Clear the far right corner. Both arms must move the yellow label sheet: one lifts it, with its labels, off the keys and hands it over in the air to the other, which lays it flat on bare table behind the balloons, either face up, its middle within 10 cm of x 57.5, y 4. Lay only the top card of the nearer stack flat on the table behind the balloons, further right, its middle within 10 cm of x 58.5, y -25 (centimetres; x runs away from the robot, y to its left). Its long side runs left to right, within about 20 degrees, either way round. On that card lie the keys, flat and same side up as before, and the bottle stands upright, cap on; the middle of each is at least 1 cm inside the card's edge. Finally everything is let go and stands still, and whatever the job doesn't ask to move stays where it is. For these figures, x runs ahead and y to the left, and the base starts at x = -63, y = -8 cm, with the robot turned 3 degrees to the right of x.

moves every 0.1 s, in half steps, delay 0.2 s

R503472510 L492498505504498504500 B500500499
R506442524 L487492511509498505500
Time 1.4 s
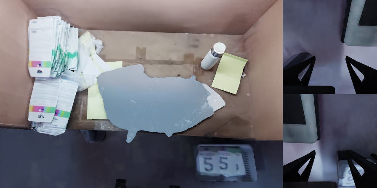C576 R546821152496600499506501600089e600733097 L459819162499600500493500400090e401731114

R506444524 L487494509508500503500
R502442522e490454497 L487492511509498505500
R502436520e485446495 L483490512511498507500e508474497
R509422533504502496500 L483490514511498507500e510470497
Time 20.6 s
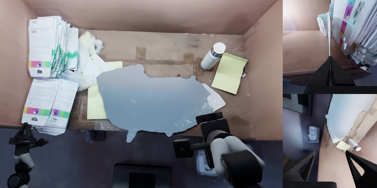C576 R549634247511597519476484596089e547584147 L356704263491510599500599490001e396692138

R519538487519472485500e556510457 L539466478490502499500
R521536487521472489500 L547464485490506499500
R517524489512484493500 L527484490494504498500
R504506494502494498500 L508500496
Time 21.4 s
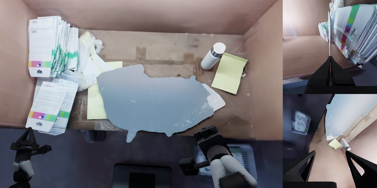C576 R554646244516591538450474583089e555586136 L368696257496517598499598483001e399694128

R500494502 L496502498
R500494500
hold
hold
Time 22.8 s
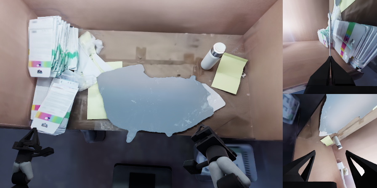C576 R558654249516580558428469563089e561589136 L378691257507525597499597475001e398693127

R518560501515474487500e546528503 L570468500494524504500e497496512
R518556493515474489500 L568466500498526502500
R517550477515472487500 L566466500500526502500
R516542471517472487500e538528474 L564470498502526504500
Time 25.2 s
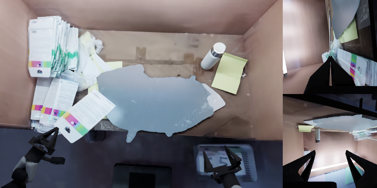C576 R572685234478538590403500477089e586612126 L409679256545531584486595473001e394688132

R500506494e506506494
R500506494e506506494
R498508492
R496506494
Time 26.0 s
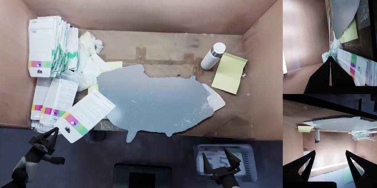C576 R572687233478537590403499476089e586613125 L409679256545531584486595473001e394688132

hold
hold
hold
hold
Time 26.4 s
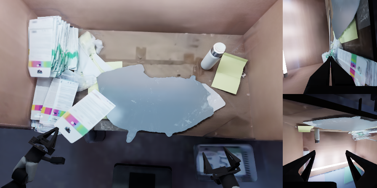C576 R572687233478537590403499476089e587613126 L409679256545531584486595473001e394688132

B505500500
B510499500
B515498500
B518497500
B518497500
B518496500
B518496500
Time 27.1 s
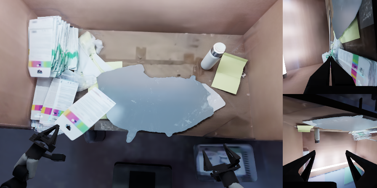C576 R572687236478537590403499476089e587613129 L410679259545531584486595473001e395688135

B518495500
B519495500
B519495500
B519495500
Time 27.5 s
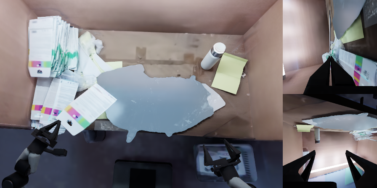C576 R573687241478537590403499476089e588613133 L411679264545531584486595473001e396688140

B519496500
B518496500
B518496500
B518495500
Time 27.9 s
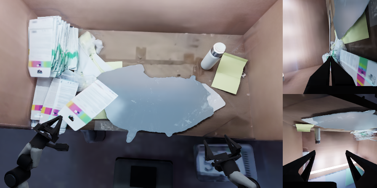C576 R574687246478537590403499476089e589613138 L412679269545531584486595473001e397688145

B518495501
B519495501
B519495500
B519496500
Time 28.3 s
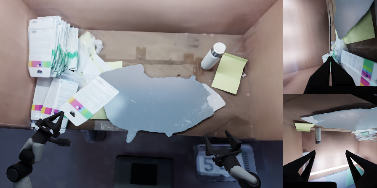C576 R576687250478537590403499476089e590613143 L413679273545531584486595473001e398688149

B519496500
B518496500
B518495500
B518495500
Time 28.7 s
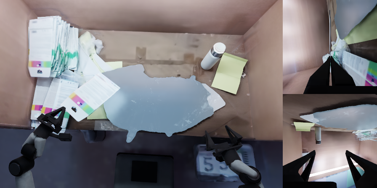C576 R577687255478537590403499476089e592613148 L414679278545531584486595473001e399688154

B518495500
B519495500
B519496500
B519496500
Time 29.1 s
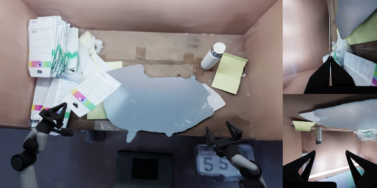C576 R578687260478537590403499476089e593613153 L415679283545531584486595473001e400688159

B519496500
B518495501
B518495501
B518495500
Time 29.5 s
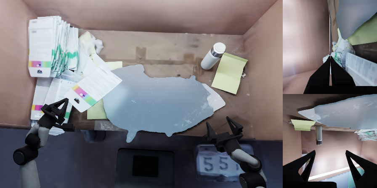C576 R579687265478537590403499476089e594613157 L416679288545531584486595473001e401688164

B518496500
B519496500
B519496500
B519495500
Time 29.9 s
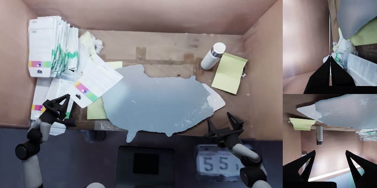C576 R580687270477537590403499476089e595613162 L418679292545531584486595473001e403688168

B519495500
B518495500
B518495500
B518496500
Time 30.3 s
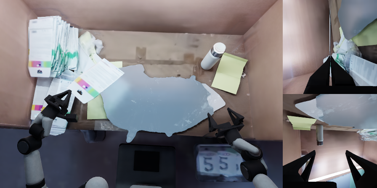C576 R581687274477537590403499476089e596613167 L419679297545531584486595473001e404688173

B518496500
B519496500
B519495501
B519495500
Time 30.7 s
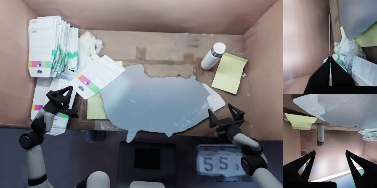C576 R582687279477537590403499476089e597613172 L420679302545531584486595473001e405688178

B519495500
B518495500
B518496500
B518496500
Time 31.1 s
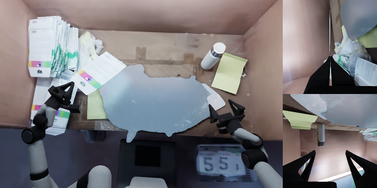C576 R584687284477537590403499476089e599613177 L421679307545531584486595473001e406688183

B518496500
B519495500
B519495500
B519495501
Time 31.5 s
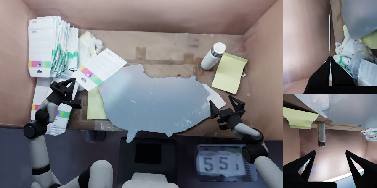C576 R585687289477537590403499476089e600613181 L422679311545531584486595473001e407688187

B519495500
B518496500
B518496500
B518496500
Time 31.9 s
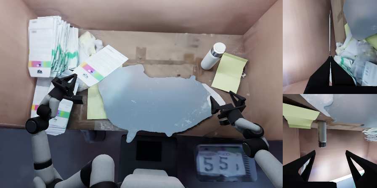C576 R586687294477537590403499476089e601613186 L423679316545531584486595473001e409688192

B518495500
B519495500
B519495500
B519495500
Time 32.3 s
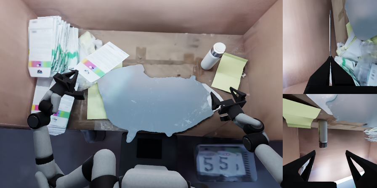C576 R587687298477537590403499476089e602613191 L424679321545531584486595473001e410688197

B519496501
B518496501
B518496500
B518495500
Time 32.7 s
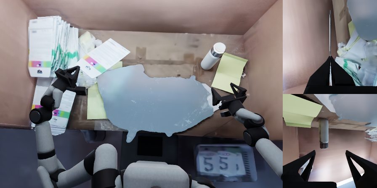C576 R588687303477537590403499476089e603613196 L426679326545531584486595473001e411688202

B518495500
B519495500
B519495500
B519496500
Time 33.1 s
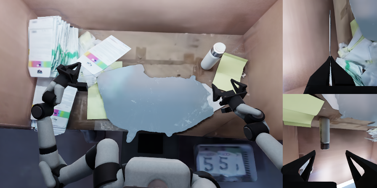C576 R589687308477537590403499476089e604613200 L427679330545531584486595473001e412688206

B519496500
B518496501
B518495500
B518495500
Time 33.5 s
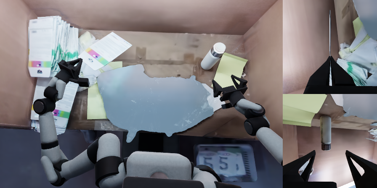C576 R590687313477537590403499476089e606613205 L428679335545531584486595473001e413688211

B518495500
B519495500
B519496500
B519496500
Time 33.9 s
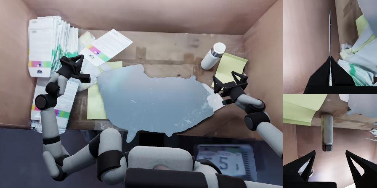C576 R592687317477537590403499476089e607613210 L429679340545531584486595473001e414688216

B519496500
B518495500
B518495500
B513496500
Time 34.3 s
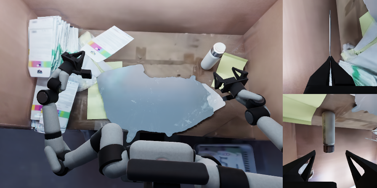C576 R593687322477537590403499476089e608613215 L430679345545531584486595473001e415688221

B509497500
hold
hold
hold
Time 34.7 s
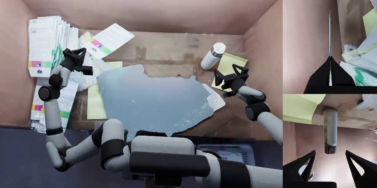C576 R594687326477537590403499476089e609613218 L431679348545531584486595473001e416688224

hold
R495508522
R489518545
R484526563
R484530567
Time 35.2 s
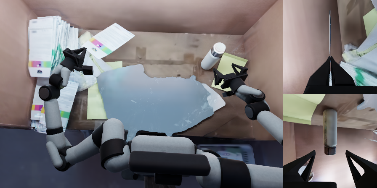C576 R593688328477538590403500475089e609614221 L431679349545531584486595473001e417688225

R491524549498500500500
R490522543e507522544
R491520551e507524546
R499526544
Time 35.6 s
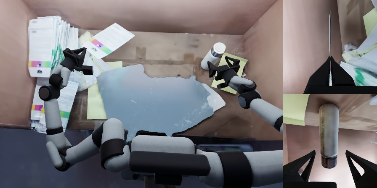C576 R589692339476538589403499474089e610616235 L431679349545531584486595473001e417688225

R494528532
R497514520500500500467
R503500512502500500467
R506500504500502500480
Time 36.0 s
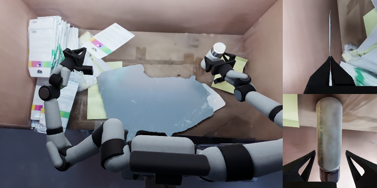C576 R587696347476538589403500474082e611620242 L431679349545531584486595473001e417688225

R506500502500502500492
R504500502500502500492
R504500502500502500492
R504500502
